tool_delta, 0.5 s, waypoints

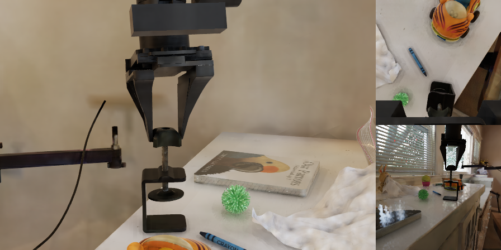R -28 129 568, 8 98 -20, -98 3 -22, 35. Camera 253, 0 21 98, 100 0 0

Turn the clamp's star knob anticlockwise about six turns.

R502499499501500501501
